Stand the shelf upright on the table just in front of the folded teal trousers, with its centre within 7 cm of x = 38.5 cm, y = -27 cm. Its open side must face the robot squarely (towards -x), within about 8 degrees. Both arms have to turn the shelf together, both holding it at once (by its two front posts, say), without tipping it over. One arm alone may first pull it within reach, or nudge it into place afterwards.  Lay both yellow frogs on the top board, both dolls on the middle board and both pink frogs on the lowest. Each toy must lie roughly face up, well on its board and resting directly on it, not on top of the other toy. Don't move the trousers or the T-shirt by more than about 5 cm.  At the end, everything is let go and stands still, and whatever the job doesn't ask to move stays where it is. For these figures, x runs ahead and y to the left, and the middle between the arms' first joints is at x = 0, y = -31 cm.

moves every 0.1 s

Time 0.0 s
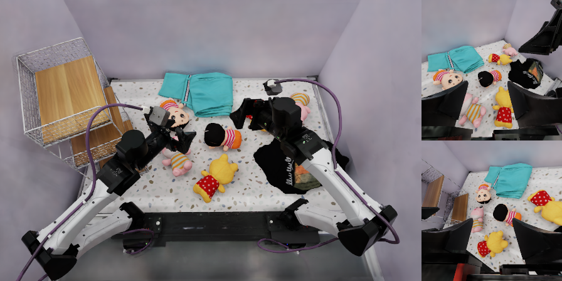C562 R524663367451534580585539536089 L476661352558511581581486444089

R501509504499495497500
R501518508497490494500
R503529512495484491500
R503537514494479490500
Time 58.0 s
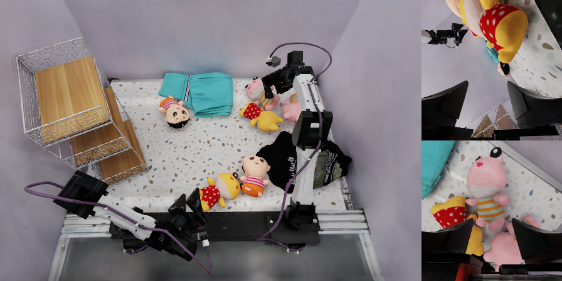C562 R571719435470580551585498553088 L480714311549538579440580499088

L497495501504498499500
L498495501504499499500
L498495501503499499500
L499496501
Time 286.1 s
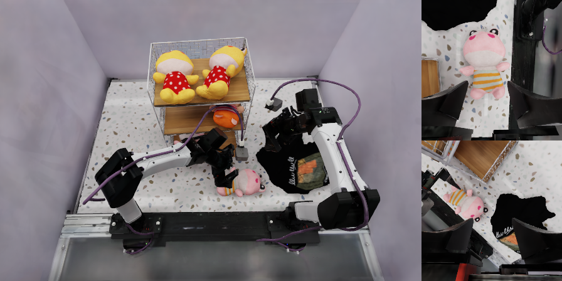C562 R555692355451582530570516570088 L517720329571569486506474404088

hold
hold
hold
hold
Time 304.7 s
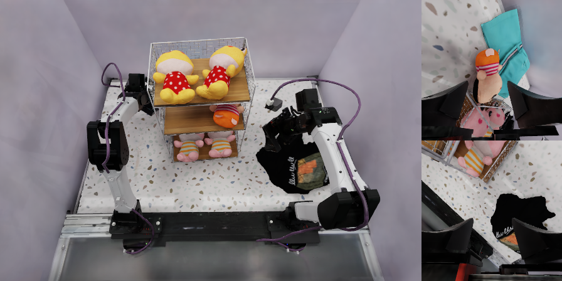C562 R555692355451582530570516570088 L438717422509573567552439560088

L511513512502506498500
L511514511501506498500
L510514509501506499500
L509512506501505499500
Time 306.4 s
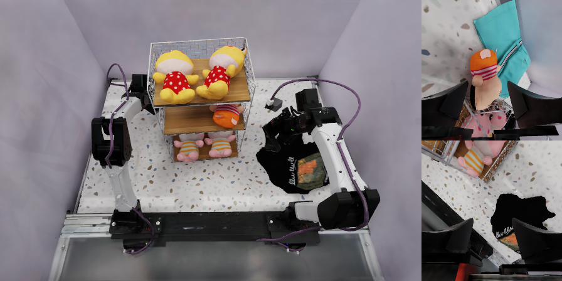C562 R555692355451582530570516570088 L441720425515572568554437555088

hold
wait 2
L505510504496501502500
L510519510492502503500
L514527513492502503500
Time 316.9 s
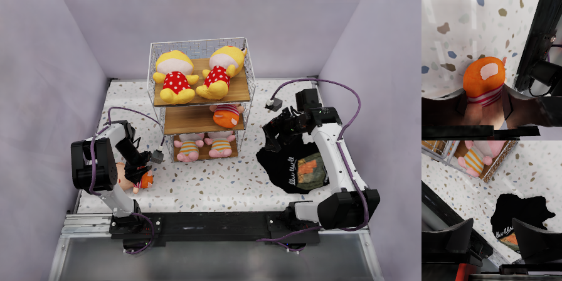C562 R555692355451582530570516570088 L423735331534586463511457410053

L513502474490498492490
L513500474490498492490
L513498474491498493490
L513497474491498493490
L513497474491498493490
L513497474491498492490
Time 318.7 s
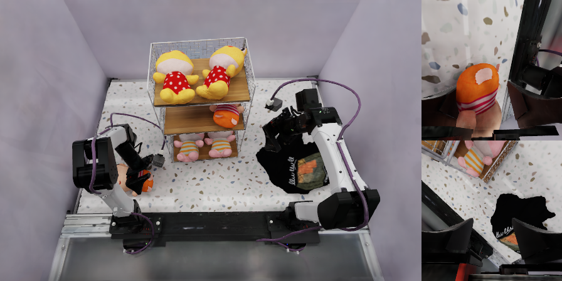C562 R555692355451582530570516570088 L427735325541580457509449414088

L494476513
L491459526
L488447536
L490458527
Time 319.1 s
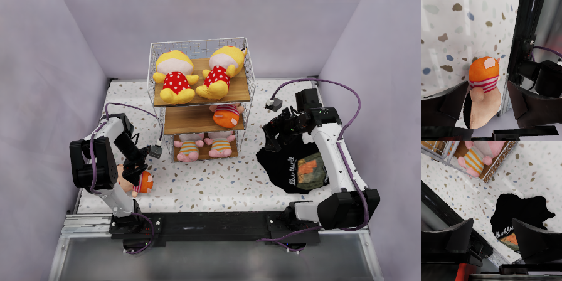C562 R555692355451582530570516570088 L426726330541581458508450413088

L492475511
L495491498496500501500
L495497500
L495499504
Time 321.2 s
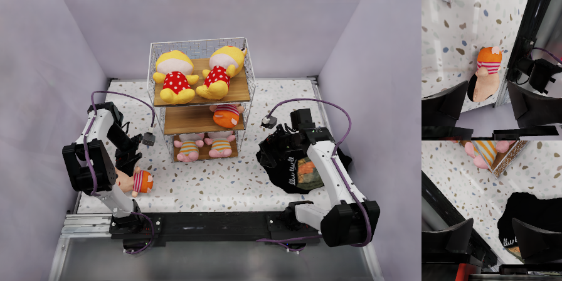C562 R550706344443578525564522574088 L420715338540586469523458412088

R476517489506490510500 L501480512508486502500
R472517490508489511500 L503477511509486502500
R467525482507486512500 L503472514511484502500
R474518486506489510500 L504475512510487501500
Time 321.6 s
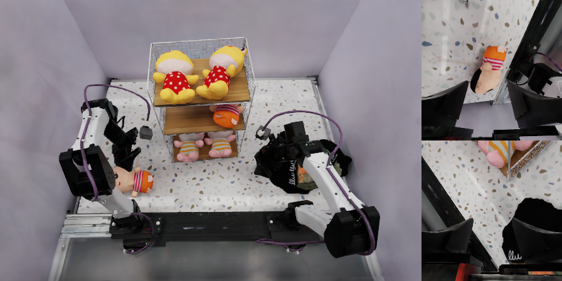C562 R544714339435573522554524580088 L419709342539590480534466412088

R470513490507489511500 L507471513511486501500
R465511491508488512500 L510468514511486501500
R461513486507486513500 L512465516512485501500
R457509485508485513500 L516461519514484502500
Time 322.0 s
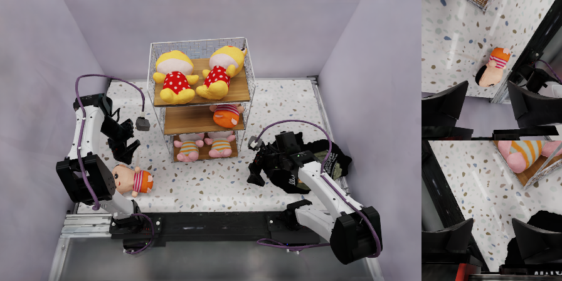C562 R537719334428568518544524587088 L419702346536593492544476414088

R454502489509486514500 L522461519515485503500
R456497491509487513500 L523465517513486502500
R454491492509488514500 L516476513510489501500
R454487494509489513500 L508487509507492500500
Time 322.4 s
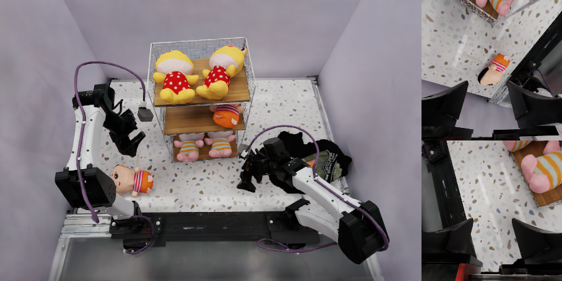C562 R525721330420559511528520594088 L424692349533594506553486416088

R451486492508488513500 L504495506504494500500
R451484492507489513500 L504497506504496500500
R452483493507491512500 L503497507505498500500
R452481494507493512500 L503497507505498500500
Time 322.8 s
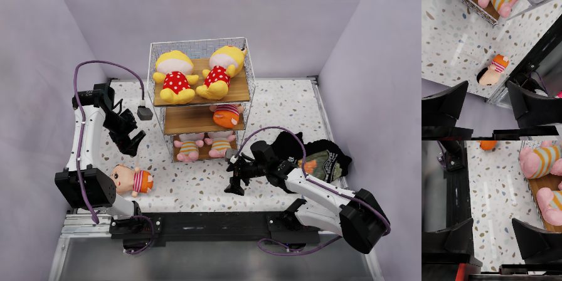C562 R509717324413549501510516598088 L424691350533594507557486419088

R465484499506497510500 L503497506505499500500
R464481501507498510500 L503497504504500500500
R461476502507499511500 L502499502
R454473498508497512500
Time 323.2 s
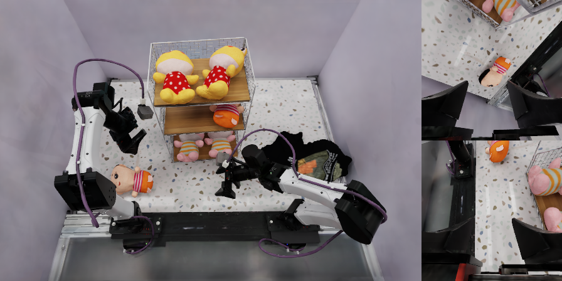C562 R500715320410543496503514599088 L425690351532594512557491419088

R462475501507499510500 L500502500
R460469505508501512500 L500502499
R457467505508501513500 L500502499
R450466501508500514500 L500502499
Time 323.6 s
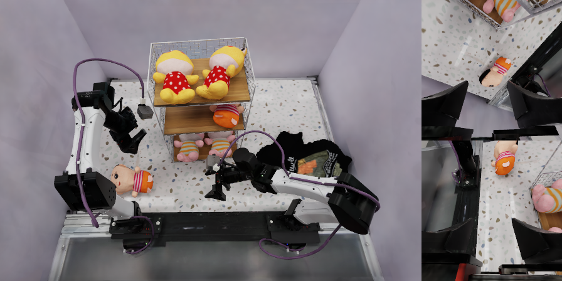C562 R490711318407537494498510599088 L425690351532594512557491419088

R459471503506501512500 L500502499
R459470504506502513500 L500502499
R457469505507503514500 L500502499
R449467502507503516500 L500502499
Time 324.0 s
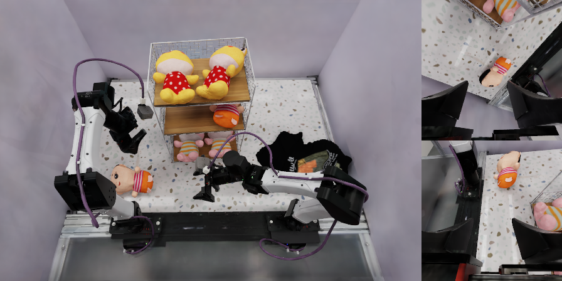C562 R479708316405531493495506600088 L425690351532594512557491419088

R458471502506503514500 L500502499
R457472506506505514500 L500502499
R454473509507506515500 L500502499
R446473509507507516500 L501502499
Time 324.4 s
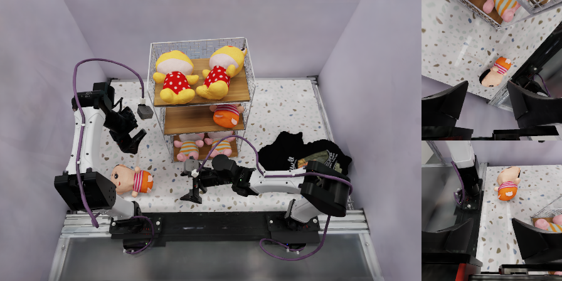C562 R467706315403524495495502600088 L425690351532594512557491419088

R458476508506506513500 L501502499
R459481512506507513500 L500502499
R458484516506508513500
R450489518507509514500
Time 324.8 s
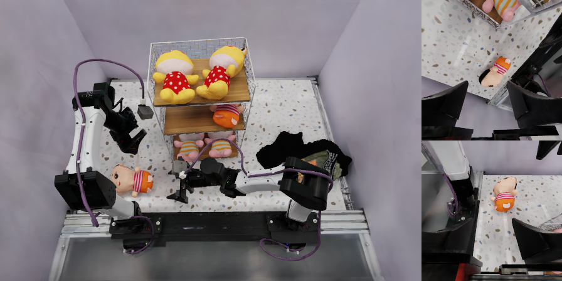C562 R456706317402519499498498600088 L425691351533594512557490419088

R462491513505507511500
R466495515505507511500
R467495518506508511500
R462499521507508511500
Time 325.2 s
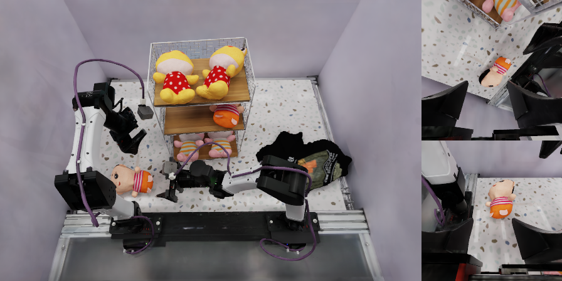C562 R446712320401516504503495600088 L425691351533594511557490419088

R469501516506507509500
R475500512505505508500
R479496510505504509500
R479493509505503509500
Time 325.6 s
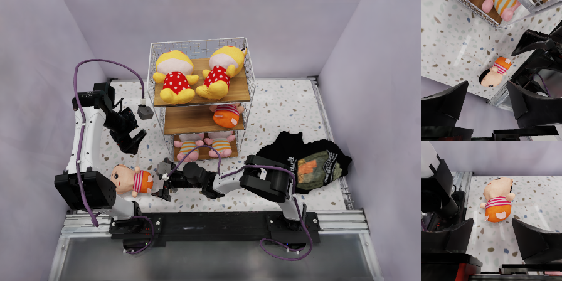C562 R441718323401515507506494600088 L425691351533594511557490419088

R481495508504503508500
R484495507504503507500
R485493506504503508500
R486492506504503508500
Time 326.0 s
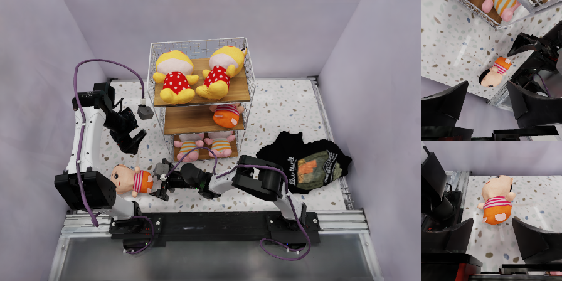C562 R438722324401514508507494600088 L425691351533594511557490419088

R486492505504503507500
R486492505504503507500
R486491505504503507500
R488489504504502506500
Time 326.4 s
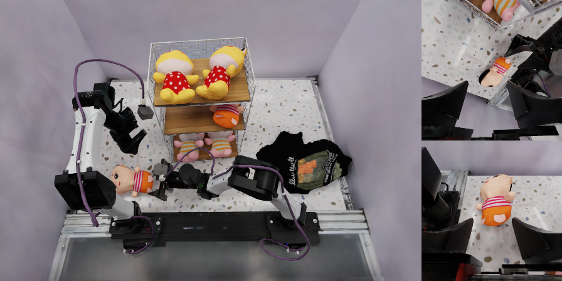C562 R436724325401513509508493599088 L425691351533594511557490419088

R490488503503502506500
R492486502503502506500
R492486502503502506500
R492487502503502506500
R492487502503502506500
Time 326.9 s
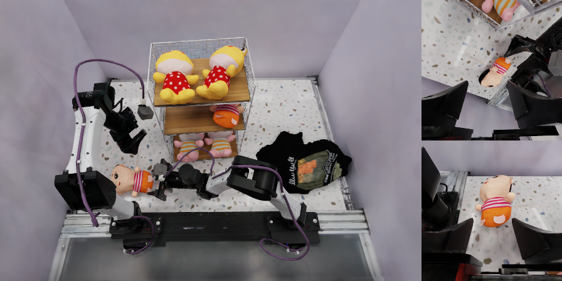C562 R435723325401512509508492599088 L425691351533594511557490419088

R493488502503502505500
R496492501502501503500
R499496502
hold
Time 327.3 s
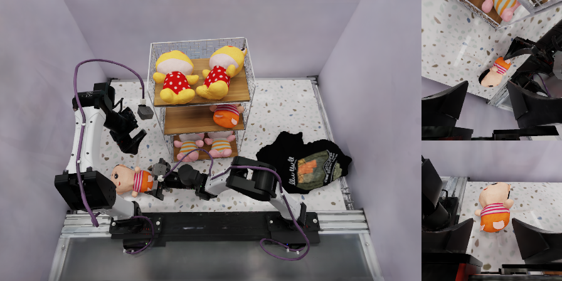C562 R434720326401508510510490599088 L425691351533594511557490419088

hold
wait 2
R494512503500503499500
R488521504500505499500
R489521504500504498500
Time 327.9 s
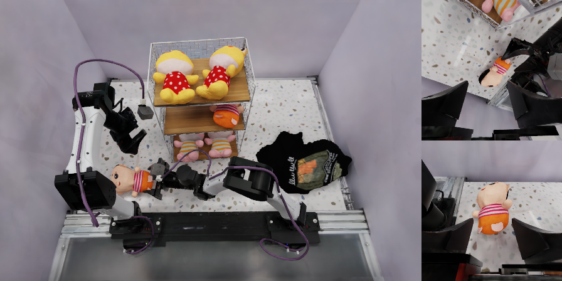C562 R432722327401507512512490599088 L425691351533594511557490419088

R490524502500503498500
R492518502
R490513503
R491514502
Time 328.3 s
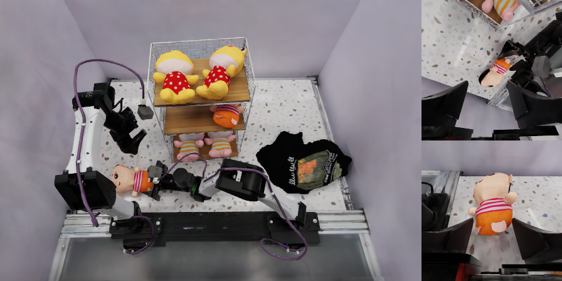C562 R429730328402509515514490599088 L425691351533594511557490419088

R493512501
R494508500
R495506500
R496503499
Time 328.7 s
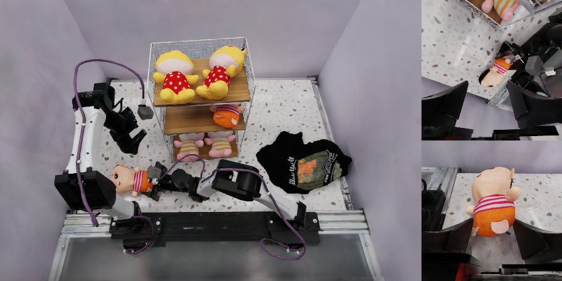C562 R427734328402509515514490598088 L425691351533594511557490419088

R496503499
R496505499
R497504499
R498504499
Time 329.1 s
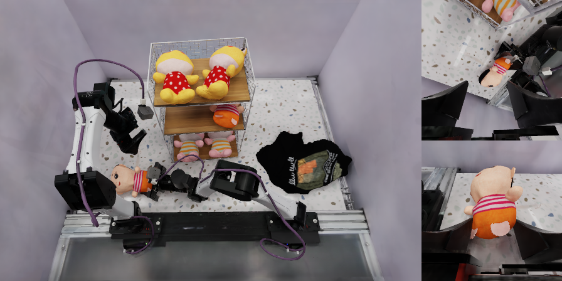C562 R426735329402509515514490598088 L425691351533594511557490419088

R498503499
R498501498500499500460
R498500498500499500460
R500501498500499500460
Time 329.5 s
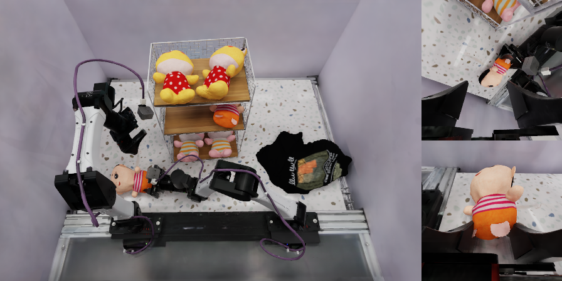C562 R426735329402509515514490598064 L425691351533594511557490419088

R500502498500499500460
R500501498500499500460
R500501498500499500460
R500501498
R500501498
R500501498
R500501498
hold
R500487499 L500496512499497497500
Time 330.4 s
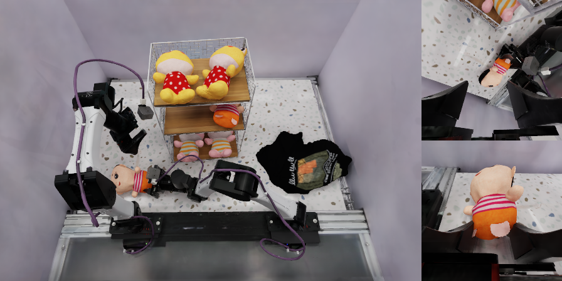C562 R426736329402509515514490598064 L425691351533594511557490419088

R500473499 L499493524499495495500
R503459499499502500490 L501489537501492497500
R507446499499504500490 L503484544504490500500
R509436499499506502490 L505481541506489503500
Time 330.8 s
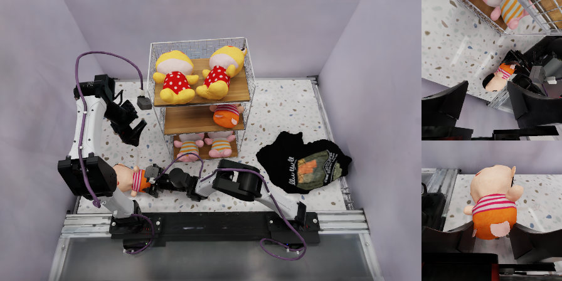C562 R426730328402510515514490598064 L425690360535593511561487422088

R518436499498512503490 L504483530506491503500
R527443500497517503490 L503488518505494503500
R533456501495519501490 L499493509503495503500
R537461502494521502490 L497493508504497503500
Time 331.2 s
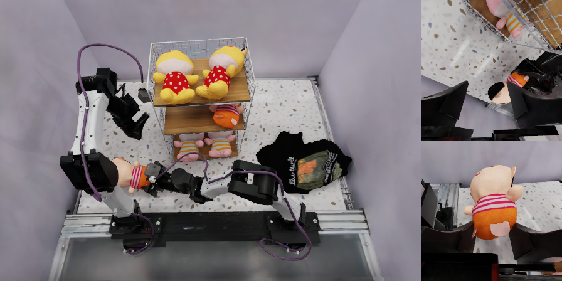C562 R431714326404508526525490596064 L426688364534593514565487425088

R540461505494523503490 L497493508504498503500
R542461506494523504490 L497493509504498503500
R543459505493523506490 L498493508504499503500
R545459504493523507490 L499495507503499502500
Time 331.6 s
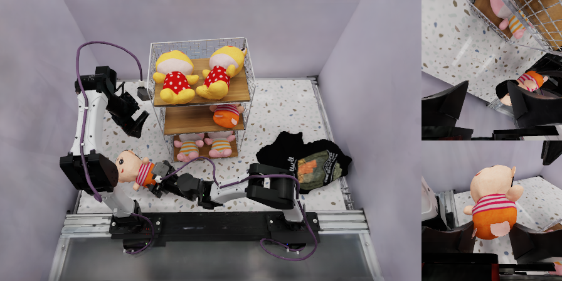C562 R439706325409507540539493592064 L425687365532593517566490426088

R547461503493523507490 L500499504
R538472504494518505490
R538473503493518505490
R541476502493518504490
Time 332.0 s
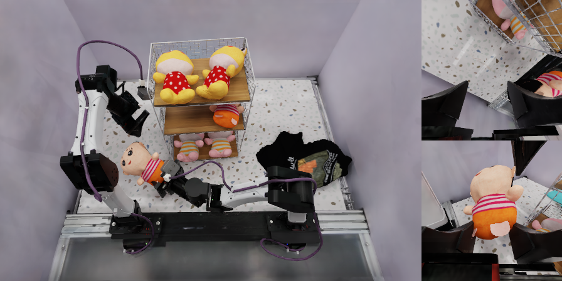C562 R448695324415502553553500585064 L425686366531593518567492426088

R547475499492520504490
R540477499493516504490
R541475500493517505490
R544479501493518504490
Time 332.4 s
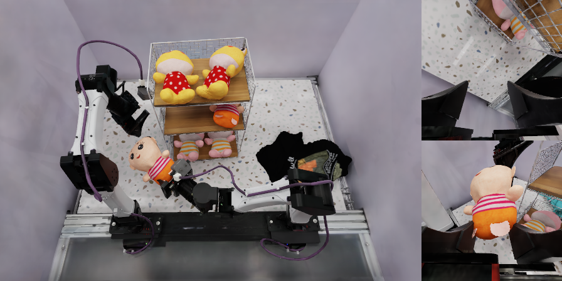C562 R457685322423501564563507577064 L425686366531593518567492426088

R549481498492520503490
R542486499494517502490
R543485501494518503490
R546487503494520502490
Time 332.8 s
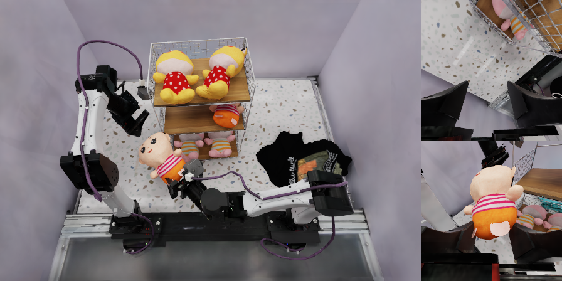C562 R467677320433500574574515566064 L425686366531593518567492426088

R549486501493521502490
R552480503494523504490
R554476509494526505490
R546480512496523504490
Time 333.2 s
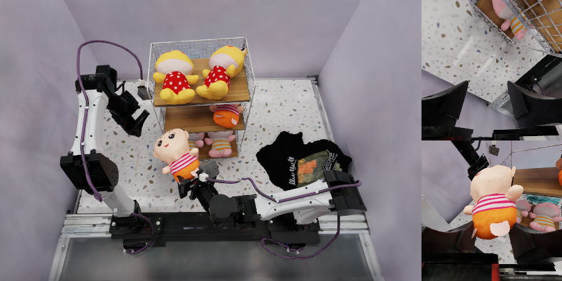C562 R479670319447501585583521551064 L425686366531593518567492426088

R532485525497521503490
R520491537498518502490
R512495547498517501490
R506499552499515500490
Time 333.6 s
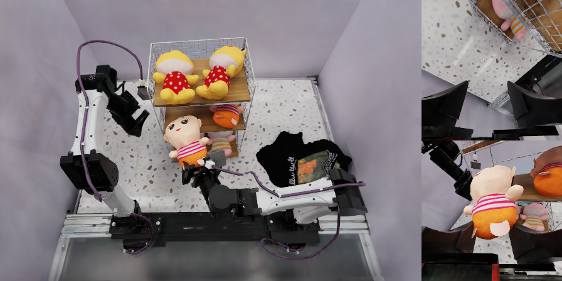C562 R483666327460501592589526539064 L425686366531593518567492426088

R501503549499512498490
R496504546499509498490
R496501535499505499490
R494500535499504500490
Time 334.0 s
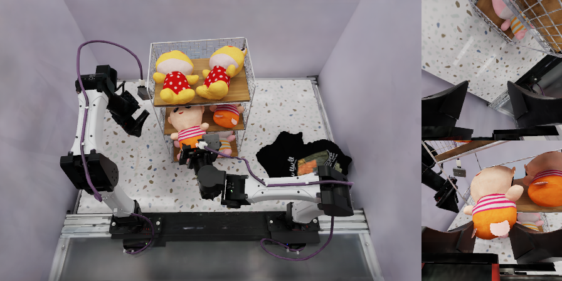C562 R482668343473502596594524526064 L425686366531593518567492426088

R494499537499504501490
R492499542499505501490
R493501545499506501490
R494500541499506501490
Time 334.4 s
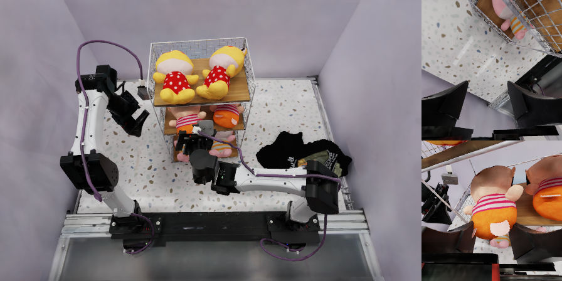C562 R479669356479502598595523520064 L425686366531593518567492426088

R494499535499504501490
R497497523
R499499518499502501490
R500501516
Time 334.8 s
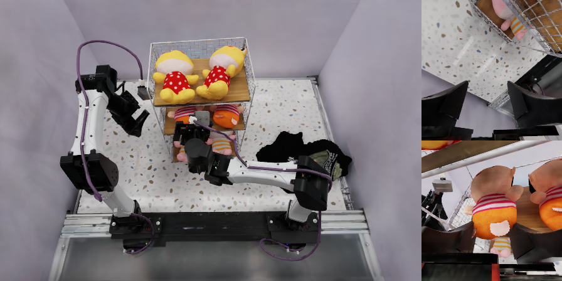C562 R477669363482502598596524517064 L425686366531593518567492426088

R499502517499503501490
R500504517
R502505512
R503505507
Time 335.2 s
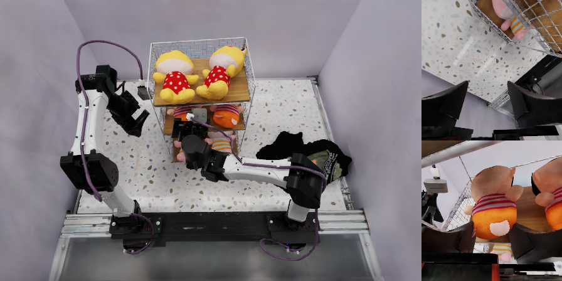C562 R476671367484503599596523515064 L425686366531593518567492426088

R503504504
R503507503
R504510503
R504511503
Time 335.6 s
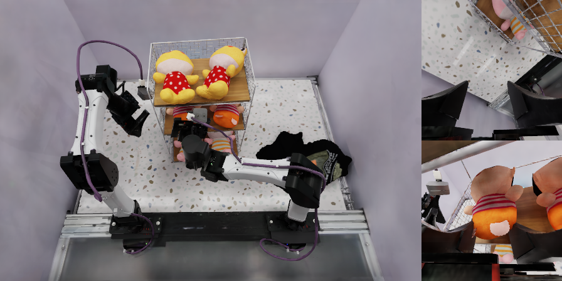C562 R476670367484502599596525515064 L425686366531593518567492426088

R505512503
R506512503
R506512503
R506512503
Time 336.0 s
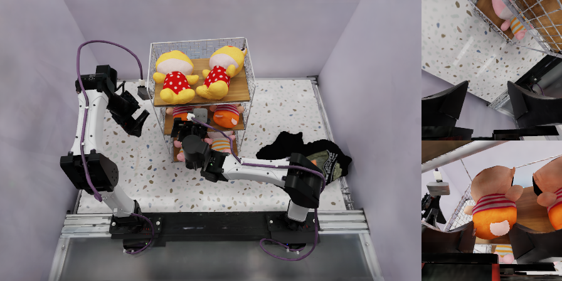C562 R475670367484501599595526515064 L425686366531593518567492426088

R506512503
R505510502
R503505501
R502502500
